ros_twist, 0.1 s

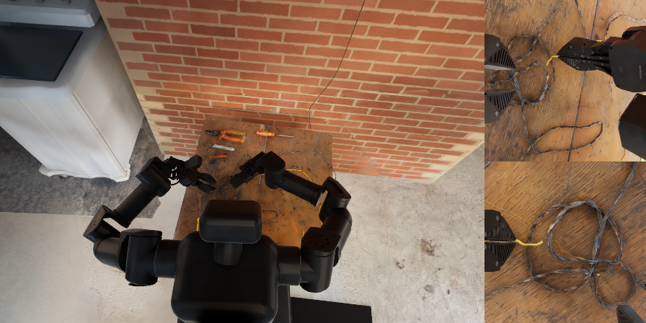R 481 -25 21, 16 19 -97, 71 66 25, 2. L 409 113 87, 6 -64 -77, -99 -11 1, 25. Camera -161 -43 1319, 49 2 -87, 4 -100 0

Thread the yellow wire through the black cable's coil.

right_twist: {linear: {x: -0.011, y: 0.010, z: -0.012}, angular: {x: 0.00, y: 0.00, z: 0.00}}
right_gripper: {position: 0.000}
left_twist: {linear: {x: 0.000, y: 0.000, z: 0.000}, angular: {x: 0.00, y: 0.00, z: 0.00}}
left_gripper: {position: 0.024}
